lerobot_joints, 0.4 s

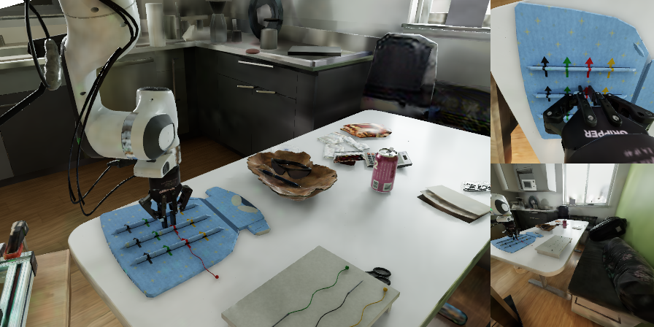R joints 18 27 16 -137 -26 163 133, 378 300 20, 0 0 -100, 97 24 0, 20. Camera 277 -510 572, 32 84 -44, 93 -36 0
{"j1.pos": 18.2, "j2.pos": 27.4, "j3.pos": 16.4, "j4.pos": -137.0, "j5.pos": -25.9, "j6.pos": 163.1, "j7.pos": 133.2, "grip.pos": 23}

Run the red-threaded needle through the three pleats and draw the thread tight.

{"j1.pos": 18.2, "j2.pos": 27.6, "j3.pos": 16.4, "j4.pos": -136.6, "j5.pos": -25.8, "j6.pos": 163.0, "j7.pos": 133.5, "grip.pos": 0}
